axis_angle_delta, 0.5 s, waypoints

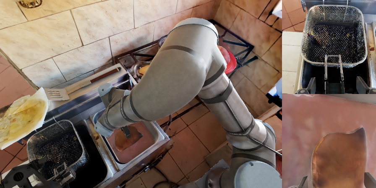R 466 -102 707, -46 0 -89, -89 -1 46, 87. L 349 197 1003, 48 3 -88, 7 -100 0, 69. Camera 156 1 1562, 47 -32 -82, -56 -83 0

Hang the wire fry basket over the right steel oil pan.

right position: -4.0 -0.4 -0.3; rotation: -0.07 0.66 0.75 11.2; gripper: 8.7
left position: 0.0 0.0 0.0; rotation: 0.95 -0.31 -0.05 0.1; gripper: 6.9
